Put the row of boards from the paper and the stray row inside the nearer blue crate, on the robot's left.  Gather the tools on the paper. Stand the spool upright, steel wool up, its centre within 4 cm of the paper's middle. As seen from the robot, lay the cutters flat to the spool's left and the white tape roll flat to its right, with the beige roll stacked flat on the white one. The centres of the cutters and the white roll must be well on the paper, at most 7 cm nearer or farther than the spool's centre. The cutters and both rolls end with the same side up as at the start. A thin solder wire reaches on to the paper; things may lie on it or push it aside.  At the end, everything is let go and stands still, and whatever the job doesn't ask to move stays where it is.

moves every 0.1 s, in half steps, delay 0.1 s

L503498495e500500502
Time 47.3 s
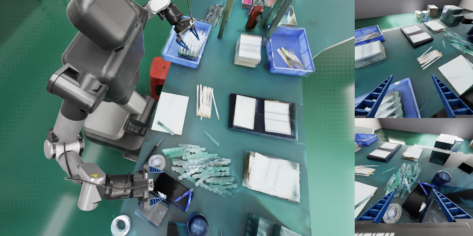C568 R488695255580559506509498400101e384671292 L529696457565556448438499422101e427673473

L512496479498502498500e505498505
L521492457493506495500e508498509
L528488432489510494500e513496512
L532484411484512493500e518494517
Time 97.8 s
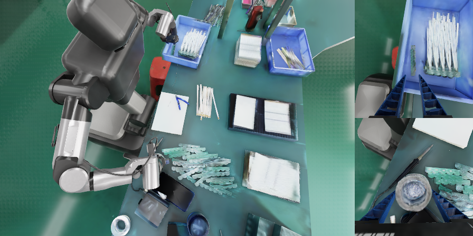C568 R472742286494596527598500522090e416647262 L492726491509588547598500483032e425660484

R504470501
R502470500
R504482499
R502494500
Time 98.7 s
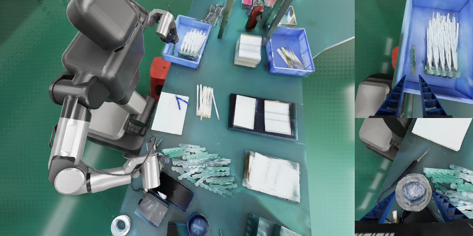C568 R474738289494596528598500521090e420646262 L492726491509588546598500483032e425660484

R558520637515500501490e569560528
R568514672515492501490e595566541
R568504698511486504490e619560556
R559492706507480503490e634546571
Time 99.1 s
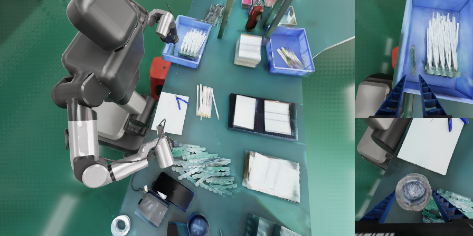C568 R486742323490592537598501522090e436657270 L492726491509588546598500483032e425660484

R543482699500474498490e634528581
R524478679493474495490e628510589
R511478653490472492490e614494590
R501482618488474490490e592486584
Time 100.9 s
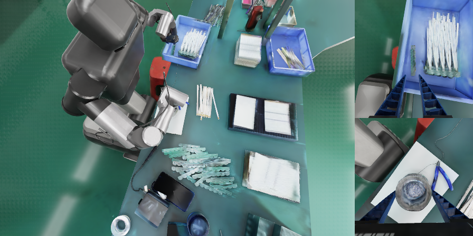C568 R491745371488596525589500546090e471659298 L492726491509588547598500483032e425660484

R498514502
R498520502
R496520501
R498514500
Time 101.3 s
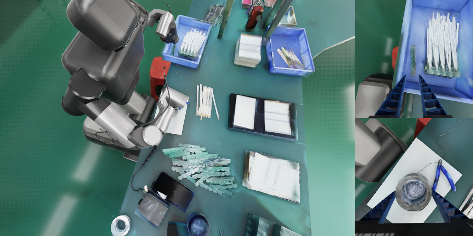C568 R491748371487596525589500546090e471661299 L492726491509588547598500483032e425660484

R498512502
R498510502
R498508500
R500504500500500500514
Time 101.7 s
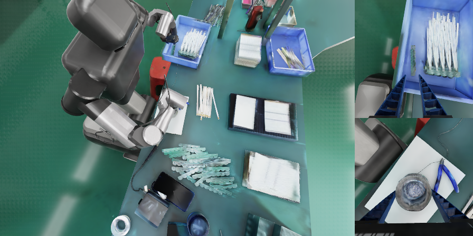C568 R491749371487596525589500546090e470661299 L492726491509588547598500483032e425660484

R498502500500500500512
R498502500500500500510
hold
hold
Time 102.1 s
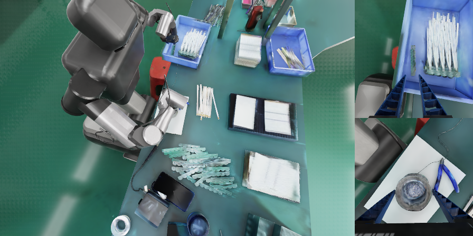C568 R491750371487596524589500546101e470661299 L492726491509588547598500483032e425660484

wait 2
R500490502
R500478502
R502472500
R503472497
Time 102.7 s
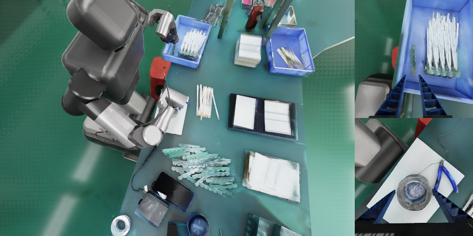C568 R490747371487596525589500546101e471660299 L492726491509588547598500483032e425660484

R503472497
R504472499e513474493
R504484499e511480496
R505494497
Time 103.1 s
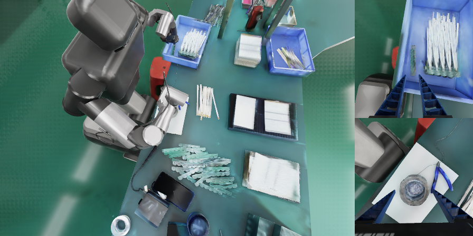C568 R491742371487596525589500546101e472658297 L492726491509588547598500483032e425660484

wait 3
Re497500497
R501494504504504501500e492506493
R502490508509512504500e485514489
R502488510514518509500e476520485
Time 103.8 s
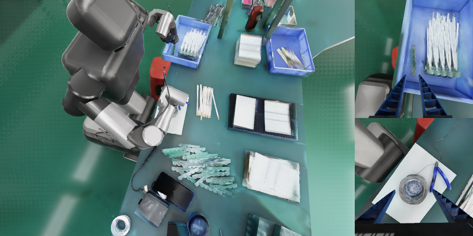C568 R491741372487595528590500543101e471658296 L492726491509588547598500483032e425660484

R504484511517522511500e470526482
R510480506519528512500e460532478
R512478499523532513500e449534474
R517478486523536513500e441536472
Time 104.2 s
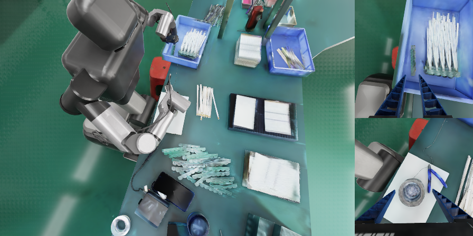C568 R493736374486589544597502525101e463664292 L492726491509588546598500483032e425660484

R523480473524540515500e434536471
R524480458524544515500e426536471
R525486437522548516500e418532471
R519490418522550516500e410528472
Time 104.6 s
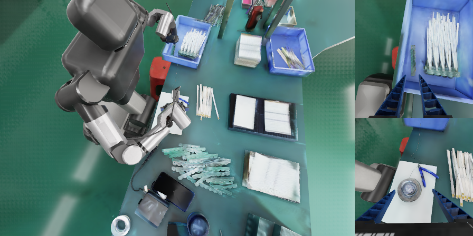C568 R498732366494579561599511496101e449670286 L492726491509588546598500483032e425660484

R515496399519552514500e404522474
R507500380516552515500e400514475
R497504365511552514500e399508479
R484506352509552512500e395500480
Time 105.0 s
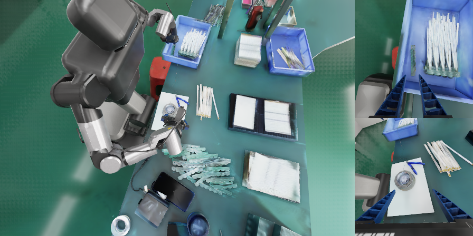C568 R501730343512571569590522463101e430673281 L492726491509588546598500483032e425660484

R468506343506550511500e394490482
R455504338500548510500e397482486
R442500339498546509500e399476489
R433492343495542507500e404468492
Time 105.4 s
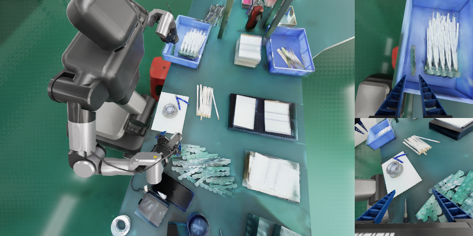C568 R494730310531571564571528435101e410670278 L492726491509588546598500483032e425660484

R424488349491540508500e413462494
R422480357490536508500e420460497
R421474372489530506500e430458499
R424468386489526504500e438456499
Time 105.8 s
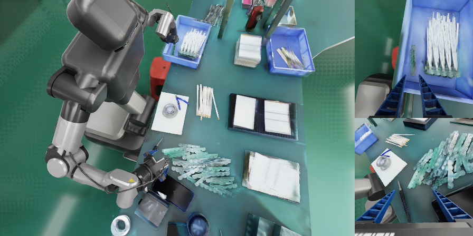C568 R479725281542576550551525418101e394663277 L492726491509588546598500483032e425660484

R427468399487522505500e447458501
R436468414489518504500e455460502
R446468432491514504500e466464501
R456474446491512504500e474472502
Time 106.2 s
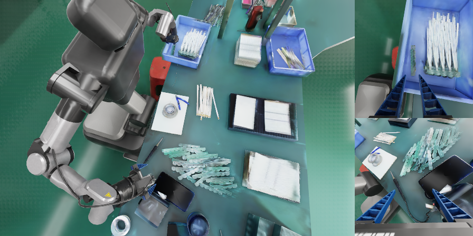C568 R467718263546580538539520410101e385655277 L492726491509588547598500483032e425660484

R468480464495508503500e480480502
R481488480e490486500
R492496490e496494499
R495500497
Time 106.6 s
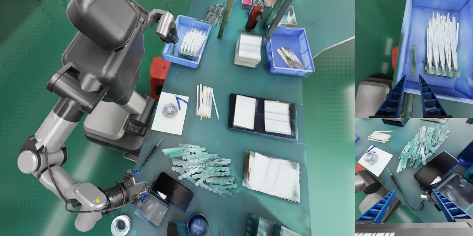C568 R463716258547582534536518408101e382652277 L492726491509588547598500483032e425660484

hold
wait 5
R496510472494510501500e497506505
R482534406486532501500e501520512
R450564337480558502500e504538520
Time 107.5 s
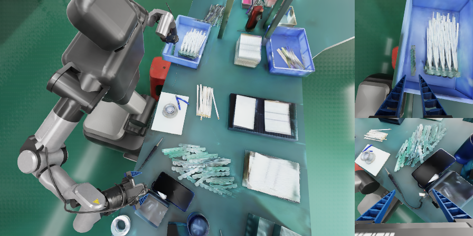C568 R461719249548584525526513404101e382654278 L492726491509588547598500483032e425660484

R408588313479574509500e510548527
R377602338485574514500e512550528
R376596392490562512500e514544526
R415568447496538509500e510528518
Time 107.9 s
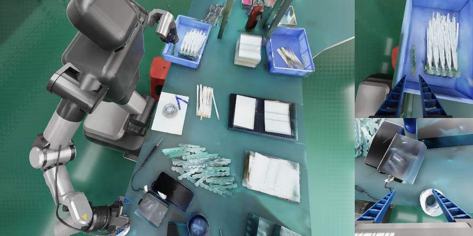C568 R437739216543589489476500403101e383661282 L492726491509588547598500483032e425660484

R470528482500516502500e506512507
R501502494
R505498497
R504500499
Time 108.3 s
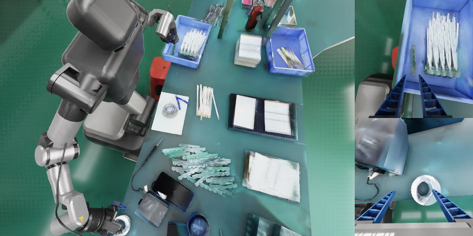C568 R433742214542590487469500405101e384664284 L492726491509588547598500483032e425660484

R504498499
R504498499
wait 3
R502504498500500500460
R502508498500500500460
R500512498500498500460
R498512498500498500478
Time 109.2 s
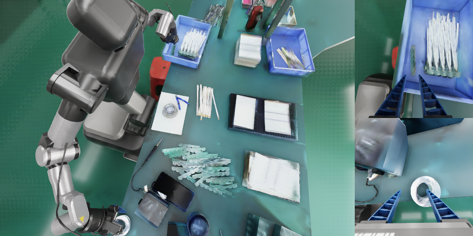C568 R433743214542590487470500405056e385665284 L492726491509588547598500483032e425660484

R498518500500500502491
R498524502
R498528502
R498528502
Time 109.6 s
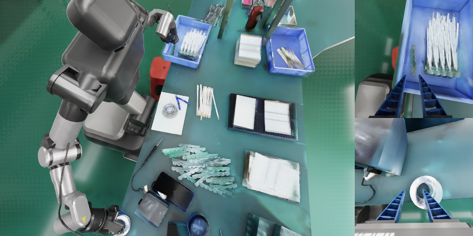C568 R433747213542590486470500405047e387666284 L492726491509588547598500483032e425660484

R498522502
R498520502
R498514500
R498510500
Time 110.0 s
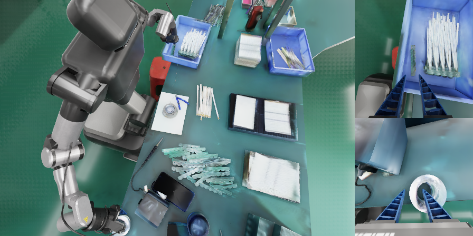C568 R433751214542590487470500405047e388667283 L492726491509588547598500483032e425660484

R498504500500500500460
R498502502500500500460
R498502502500500500469
R496502501500500500480
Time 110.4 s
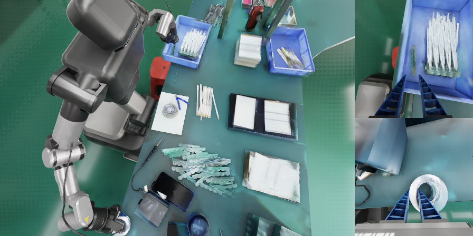C568 R433751214542590487470500405022e389667283 L492726491509588547598500483032e425660484

R496502501500500500480
R498502500500500502480
R498490500
R498478500
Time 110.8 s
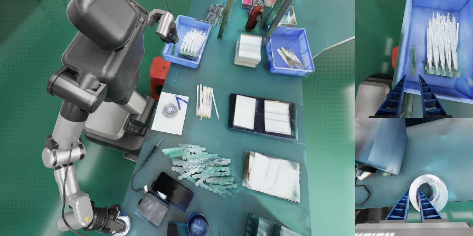C568 R433751214542590487469500405022e388667283 L492726491509588547598500483032e425660484

R500470498
R500468498
R500468500
R500468500
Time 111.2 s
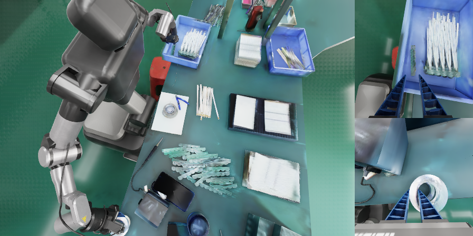C568 R433745214541590487469500405021e386665284 L492726491509588547598500483032e425660484

R502468498
R502470498
R502470498
R502470500
